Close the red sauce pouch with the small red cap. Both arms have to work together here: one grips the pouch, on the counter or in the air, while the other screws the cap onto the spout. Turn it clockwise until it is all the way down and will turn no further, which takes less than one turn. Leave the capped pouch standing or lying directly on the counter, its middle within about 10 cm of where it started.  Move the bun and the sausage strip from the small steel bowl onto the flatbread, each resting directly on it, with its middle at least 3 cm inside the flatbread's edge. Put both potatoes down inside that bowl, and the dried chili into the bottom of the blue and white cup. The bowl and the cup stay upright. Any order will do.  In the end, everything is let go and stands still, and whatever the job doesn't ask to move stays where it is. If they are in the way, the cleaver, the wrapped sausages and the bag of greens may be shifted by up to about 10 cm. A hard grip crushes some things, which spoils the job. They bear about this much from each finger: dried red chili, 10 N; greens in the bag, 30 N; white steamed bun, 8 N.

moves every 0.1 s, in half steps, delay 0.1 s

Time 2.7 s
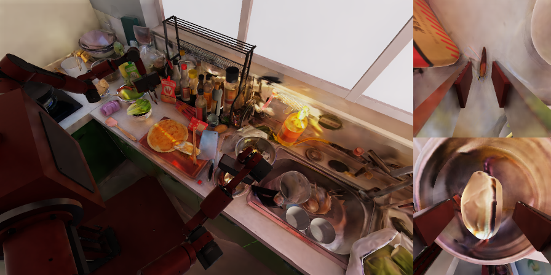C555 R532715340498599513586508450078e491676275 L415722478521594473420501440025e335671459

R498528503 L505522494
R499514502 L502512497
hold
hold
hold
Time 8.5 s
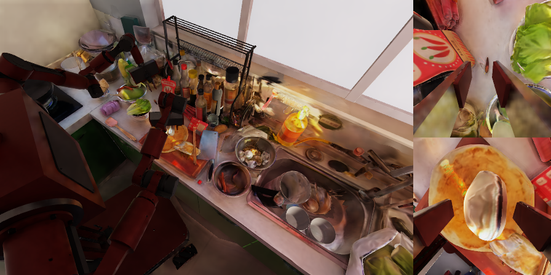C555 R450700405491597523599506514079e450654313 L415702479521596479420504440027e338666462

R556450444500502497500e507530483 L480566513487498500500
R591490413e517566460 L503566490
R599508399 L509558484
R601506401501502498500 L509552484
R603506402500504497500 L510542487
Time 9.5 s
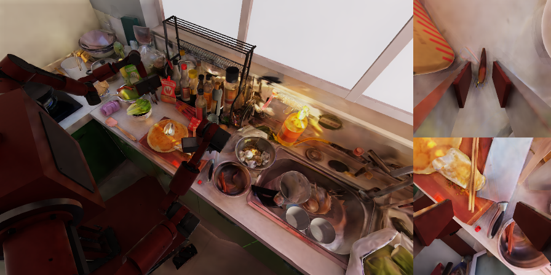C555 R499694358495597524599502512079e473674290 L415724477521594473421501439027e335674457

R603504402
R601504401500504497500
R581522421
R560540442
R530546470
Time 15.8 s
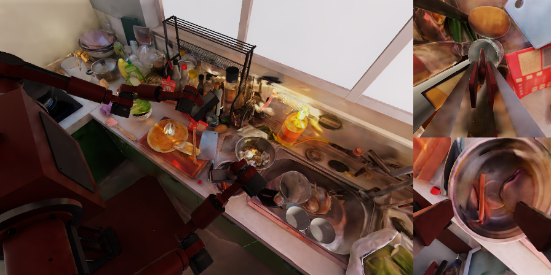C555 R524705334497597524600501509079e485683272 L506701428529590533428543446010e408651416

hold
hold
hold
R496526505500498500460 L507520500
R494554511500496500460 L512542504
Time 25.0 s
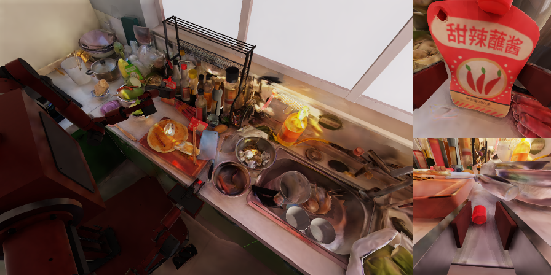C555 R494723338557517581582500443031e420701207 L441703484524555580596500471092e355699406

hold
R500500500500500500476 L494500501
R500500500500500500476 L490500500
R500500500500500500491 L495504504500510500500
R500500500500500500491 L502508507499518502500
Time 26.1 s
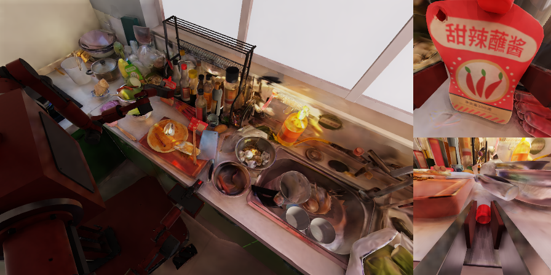C555 R494723338557517581582500443017e420701207 L440704486531555578593500463092e350700409

L500500500500500500460
L500500500500500500460
L500498500500500500460
L500500500500500500460
hold
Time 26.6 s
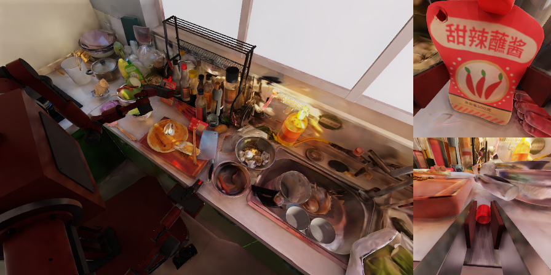C555 R494723338557517581582500443017e419701206 L440704486531555577593500463084e350700409

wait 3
R491476488 L492472487
R483454475 L485444476
R484424481492496494490 L476428462504508495490
R487398490484494491490 L469418447509516492490
R493400512457482473490 L472420424514530488490
R499410532431470456490 L475424407517542483490
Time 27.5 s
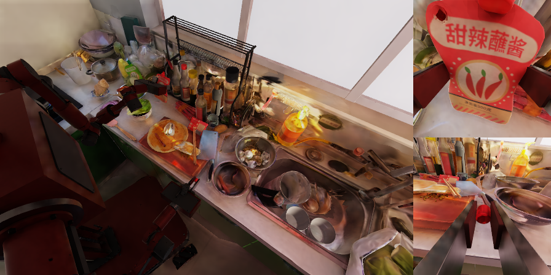C555 R490703336553527581585481451017e427701211 L433684473544548576587497451084e344702406

R503406542427466451490 L514456386519546481490
R502404548428464452490 L556488370520548483490
R492390551431456456490 L576500364520548483490
R483378557434448458490 L579504367520546483490
R476368559437442461490 L578502368520546483490
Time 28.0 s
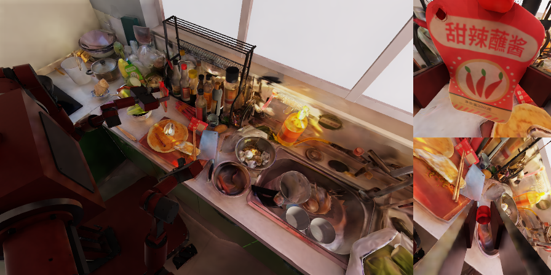C555 R489676348541561568570431519017e465694254 L448677439581523554556497418084e325705403

R472366561436440465490 L579502367520546483490
R464386573439436468490 L579502369521546481490
R459406582443432470490 L579502369521546481490
R456446589448434476490e491374603 L571502381519542484490
R450478598456438482490e431420586 L564500393518538486490
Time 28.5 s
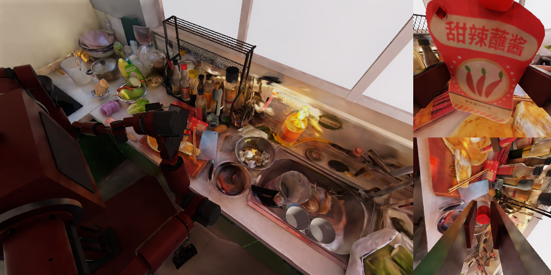C555 R479651369525585546514449585016e483657300 L469679403599501517516509402083e323705404

R459494576467454491490 L547498423513528490490
R467498555476468495490 L532498447508518493490
R481500529490484497490 L516498475504508495490e512502484
R491500506 L504498495
hold
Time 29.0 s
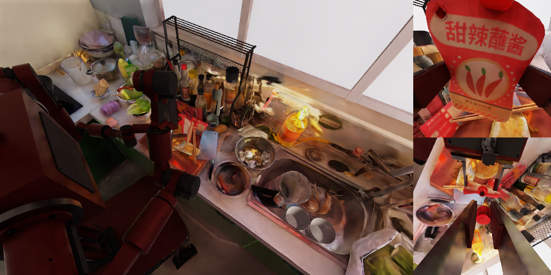C555 R471650382519591536488466593016e468648312 L477679390600494501502515401083e328705403

hold
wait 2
R494516505498500499490
R487534510
R488536509
R491532508498500499490e460526497
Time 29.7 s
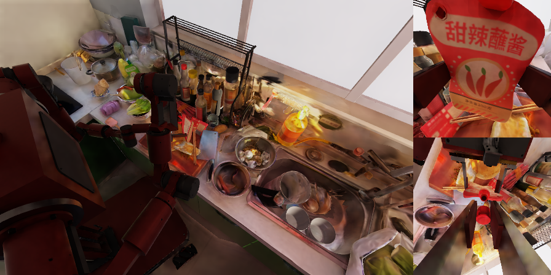C555 R470655383520592535488467594016e466650312 L477679390600494501502515401083e328705403

R495524506e457520501
R496518505
R501514506
R501514506
R501510506501544516490e450496510
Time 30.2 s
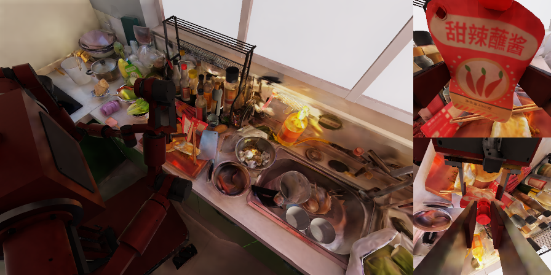C555 R469660385520592535488467594016e458652312 L476679391600495501502515401083e328705403

R500504503505588531490e426478522
R494502505505596534490
R498502506504594535490
R500500503504594535490
R500498503505596534490
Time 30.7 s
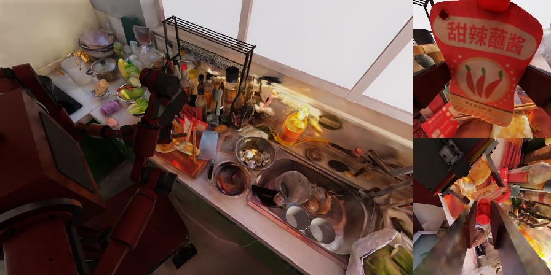C555 R470661386515596522576474560016e447646316 L476680391600495501502515401082e328705402

R500500503505594534490
R502502501504594535490
R503502500504594535490
R502500501505594534490
R503502500505596534490
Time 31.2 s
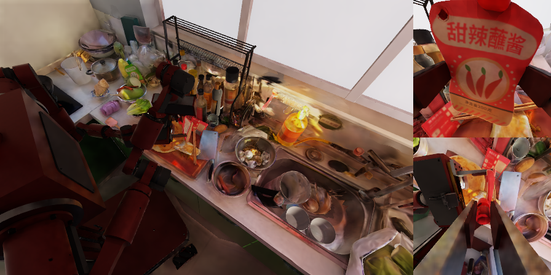C555 R471662386500598519595505470016e443639319 L476680391600495501502515401082e328705402

R504502498504596535490
R501502498504596535490
R501502498505594534490
R501502496505594534490e483518493
R501502496505596534490e482522491
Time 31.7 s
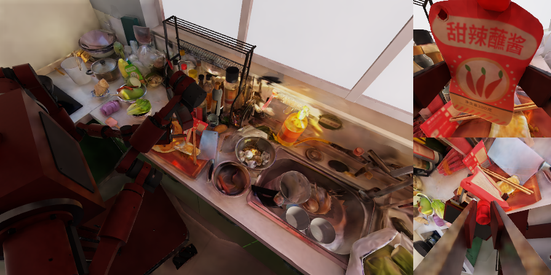C555 R471662385489595529524531408016e437639318 L476679390600495501502514401082e328705403

R501502496505596534490
R498502496505596534490
R497502498503552520490e488518493 Le501498506
R496502499503552520490e492522491
R501502498501544516490e493516492 Le500500503
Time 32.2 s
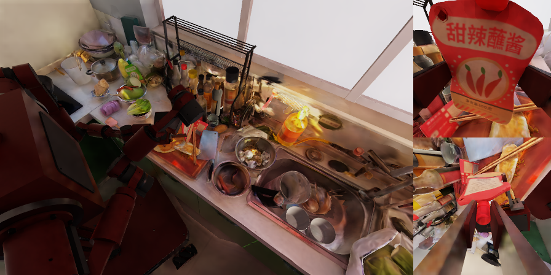C555 R472662385492591542446531422016e431643316 L476680389600495500501515401070e328705403

R498502499500508503490e509514494 L501498498500500500471e502500501
R500502497e518516496 L500498503499500502488e502500501
R498504496501544516490 L500500503499500502490
R498504496501542516490e485512494 L500500503498498499491e500500503
R494504495499508504490e514516495 L499500504498498499494e500500503
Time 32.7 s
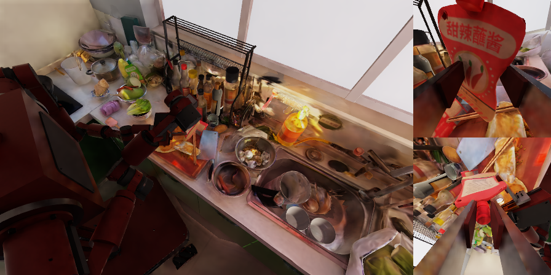C555 R471661385495589546429529436017e430647315 L476680388600495499500515401045e328705403

R498504496e521516495 L499500504e499500502
R498504496501546518490 L499500504
R498502496501546518490e484508495 L499500504e500500503
R492502497499508504490e514514495 L500498503500500500506e500500503
R497504498e522514497 L502498504e502500501
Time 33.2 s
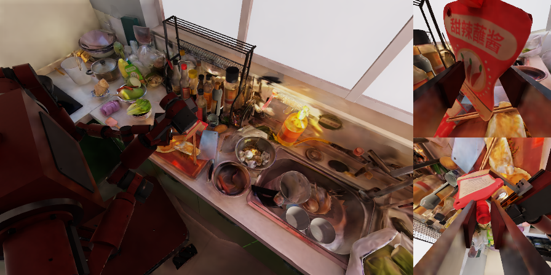C555 R471661385497588548416524451018e429650313 L476680388600495499500515401045e328705403

R498504496500544517490 L502500504
R498502496500544517490e484506495 Le500500503
R494502498499508504490e514516495 Le500500503
R495504496501546518490
R497504498503544517490e482508494 Le499500502
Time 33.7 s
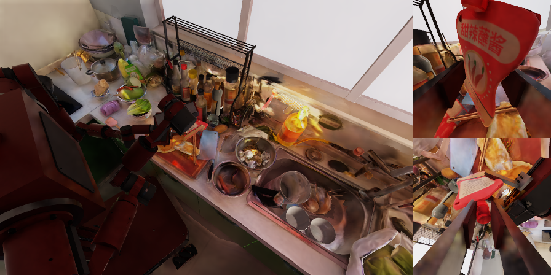C555 R472662385504587549402513485018e430653312 L476680389600495499500515401044e328705403

R491502498499506504490e514514495 Le500500503
R498504496e525514496 L499498504e500500503
R500500500502544514490
R500500500502544514490
R496500499500508503490
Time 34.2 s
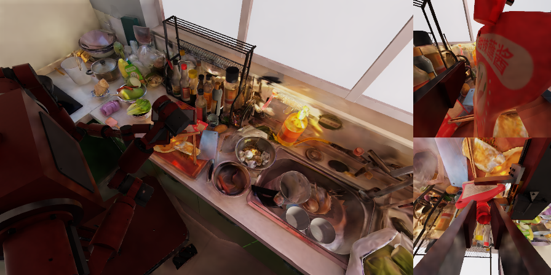C555 R469663384505588547400502506017e428654311 L476679389600494500501515401042e328705403

hold
hold
hold
L498500499500500500540
L497500500500500500540
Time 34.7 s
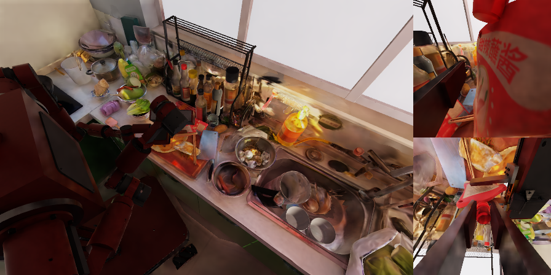C555 R469663384505588547400502507017e427654311 L476678390600494500501515401066e326704405

R500500500500488497490 L468502499500500500526
R500500500498478493490e537512500 L439504495500500500510
R502500501492452484490e560510502 L430502500507512510500
R506500499489428474490 L431496506515524521500
R507498500489422472490 L456486522521532528500
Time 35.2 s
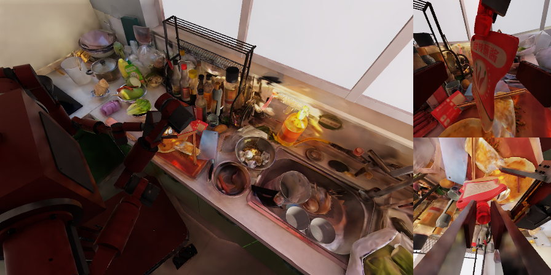C555 R469663384498590544406513470017e436655312 L462678391600501492492520402092e320698420

R507498500488420469490 L479482525525540533500e551344737
R507498500490432473490 L493486520517524517500e529410616
R504498501492444477490 L498494509
R502498501497470488490
Le496506492
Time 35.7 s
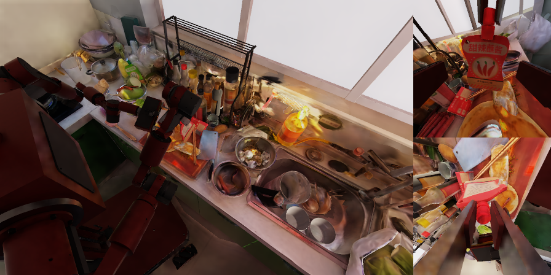C555 R470663384496594535442526423017e449653313 L460674394596517476472528408092e324679453

Le496506492
hold
hold
hold
L524510498496506502500
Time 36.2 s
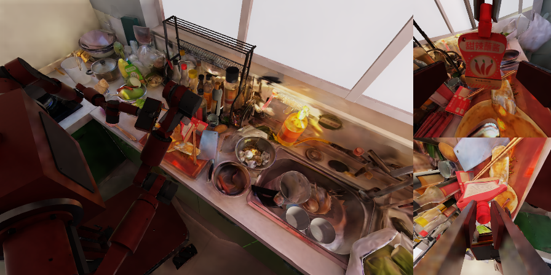C555 R470663384496594535442526423017e450653313 L460675394595517476472528408092e326680453

L546520494493514502500
L550516492494512501500
L548510488496506499500e540512483
L541506488e533522472
L534504488
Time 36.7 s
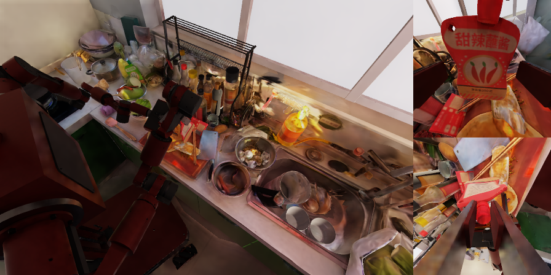C555 R470663384496594535442527423017e450653313 L472680391593517467464523410092e334680452

L526504489
L520502493
L512502497
Le501510488
Le497508490
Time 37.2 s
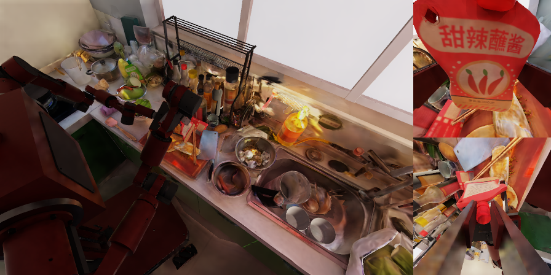C555 R470663384496594535442527423017e450653313 L476680390593517467464524410092e338682450

hold
hold
hold
L500498500500500500460
L498498499500500500460
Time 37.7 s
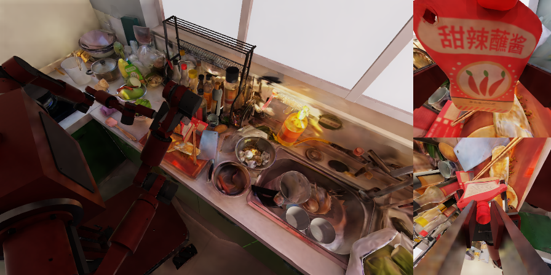C555 R470663384496594535442527423017e450653313 L476680390593517467464523410084e338682449

L500500500500500500460
L500500500500500500460
L500500500500500500460
L500500500500500500460
R500502500501524508490
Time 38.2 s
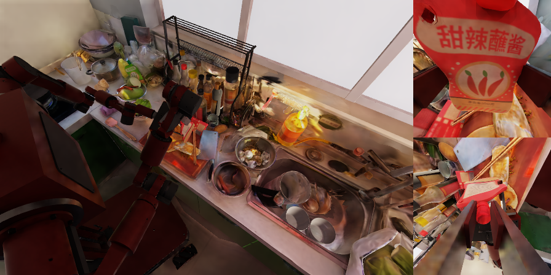C555 R470663384496594535442527423017e448653313 L476680390593517467464523410082e338682449

R498502499503548517490
R497502498502560521490
R497502498502564524490
R497502500503562522490
R497502500503562522490 Le496512485
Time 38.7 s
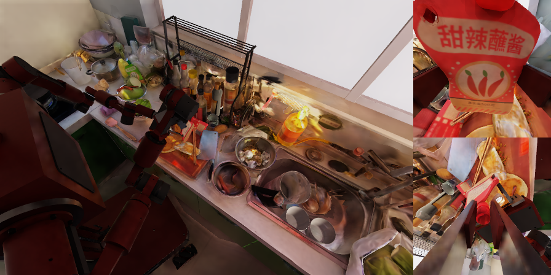C555 R470663384499592538407513466016e441653313 L476681390593518467464522409082e338682448

R496500499502564524490 Le496516482
R494500501502562524490
R496500502503534512490
R497500500500506503490
hold
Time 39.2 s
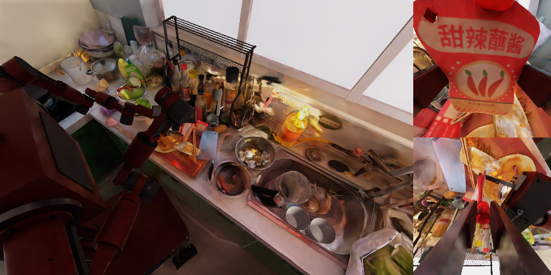C555 R470663384501592540400500504016e433651313 L476681390593518467464523410082e338684447

hold
hold
hold
hold
R501500498500502500540
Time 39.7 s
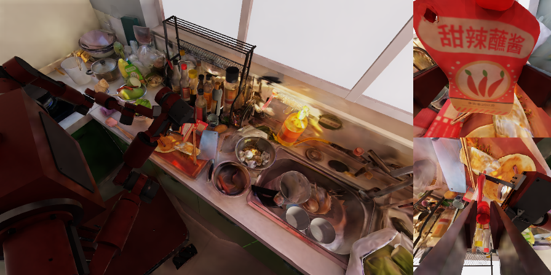C555 R470663384501592540400499505016e433651313 L476681390593518467464523410082e337684447

R500498500500502500540
R501468488500496497540
R503438475498494496530
R548464478486464472512
R592500483471432449500e608496502 Le498512486
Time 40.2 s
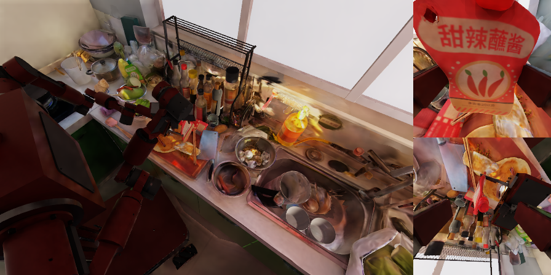C555 R473656381504593536401508491085e440649314 L476681390593518467464523410082e336685445

R610520486466426442500e606504494 L483490530498488503490e472528467
R609530491467426443500 L466482559492474507490
R593544502467426443500 L451478586492462507490
R584556510466426442500 L438474604490454507490
R569572521464424444500 L431482613488452509490
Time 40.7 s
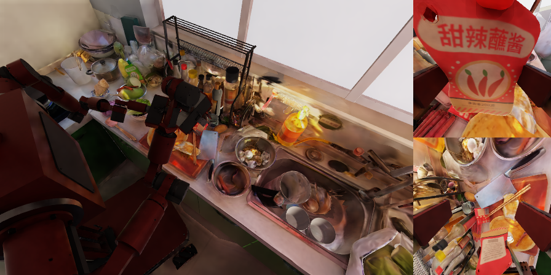C555 R499666380537590521451538422085e460655310 L466675408598521493490516402082e327693435

R560584530466424445500e507568458 L430494618488450509490
R555590533467424443500e501578448 L428500621488448509490e476538415
R549590534467426443500 L425508621489448512490e490532423
R554594535471432449500 L425510621487448510490
R558598536473436453500 L425510621487448510490
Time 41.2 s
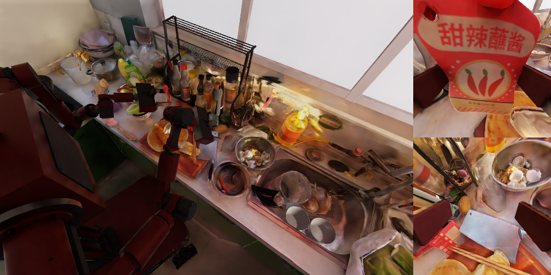C555 R515689390563570533534514407085e466671298 L447674442587530538538505408082e322701418

R558590533481462471500 L428514621489448512490
R553582529493488490500e507506490 L434518620489448512490
R541562523498496496500e496500502 L463538607487450510490
R530544517 L489560592488454509490
R514522511 L511574573490460510490
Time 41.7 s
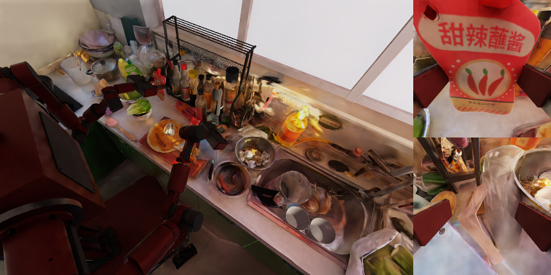C555 R528710396565565539551499414085e471676291 L434682473556542571578501438082e334702410

R503502502 L524578558490464510490
L522570544492476507490
L519564534495488506490
L513554527496496505490
L510548517
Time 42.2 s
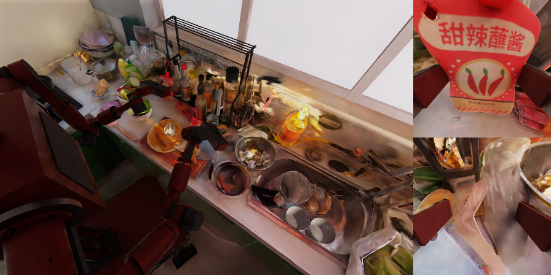C555 R529711397565565539551499414085e471676291 L440698485538548579590501456081e345701406

Re487504500 L506538509
Re487504500 L501530506
L499520502
L497512498
L498508496
